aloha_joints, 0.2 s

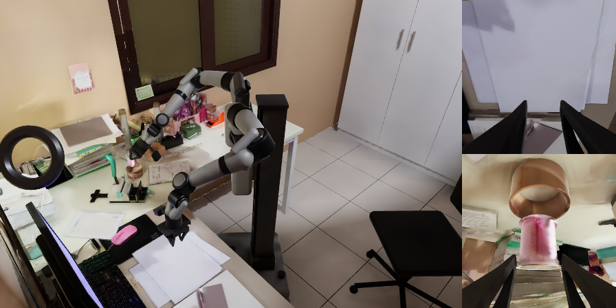R joints -79 41 -92 -98 -54 3 -52, 566 -139 123, 60 -17 -78, 27 96 0, 49. L joints -74 101 -86 -115 21 36 -53, 294 447 140, 0 0 -100, -77 -64 0, 35. Torso joints 548. Base. Camera 125 1309 1111, -3 -82 -56, -100 4 0
[-1.298, 1.769, -1.497, -2.001, 0.364, 0.633, -0.924, 0.39, -1.385, 0.719, -1.613, -1.706, -0.946, 0.044, -0.902, 0.54, 0.548, 0.000, 0.000, 0.000]

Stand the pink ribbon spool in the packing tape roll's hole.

[-1.298, 1.769, -1.497, -2.001, 0.364, 0.633, -0.924, 0.40, -1.342, 0.689, -1.617, -1.679, -0.974, 0.073, -0.892, 0.48, 0.548, 0.000, 0.000, 0.000]
